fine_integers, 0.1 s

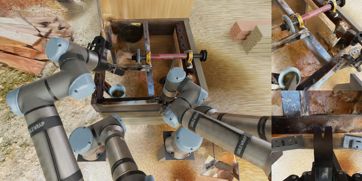R 228 -184 68, -5 3 -100, 1 -100 -3, 26. L 294 76 349, 34 -46 -82, -59 -78 20, 88. Camera -134 -18 924, 48 1 -88, -1 -100 -2
22798,-18395,6842,-31073,-133,721,2617,29443,7607,34928,25794,-7788,6806,8760

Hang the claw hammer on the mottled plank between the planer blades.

23012,-18434,6035,-31072,-125,755,0,29453,7608,34939,25798,-7800,6829,8757
